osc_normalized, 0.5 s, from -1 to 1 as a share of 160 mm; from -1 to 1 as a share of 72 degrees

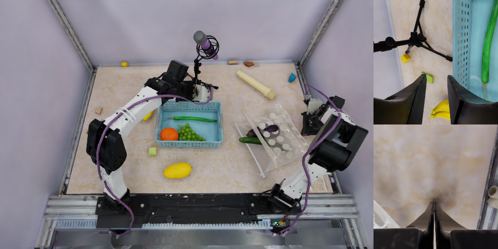R 316 -494 17, 40 2 -92, 1 -100 -1, 0. L 419 25 198, 44 -54 -72, -83 6 -56, 29. Camera -159 13 964, 48 3 -87, 0 -100 -3

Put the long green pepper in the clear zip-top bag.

[0.003, -0.006, 0.003, -0.002, -0.003, 0.000, 1.00, 0.192, 0.217, -0.320, 0.019, 0.121, -0.011, 0.36]
